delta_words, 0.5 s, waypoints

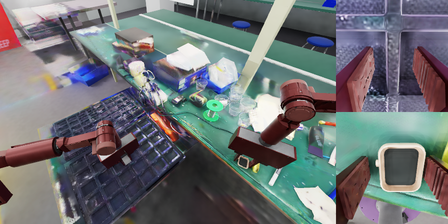R 291 529 200, 0 100 0, 88 0 -47, 49. L -216 674 260, 0 100 0, -76 0 -65, 34. Base. Camera 544, -1 76 65, 100 1 0

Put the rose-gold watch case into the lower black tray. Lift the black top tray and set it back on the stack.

R down 2 tipaway 0 close 40 L down 2 close 34 B500500500
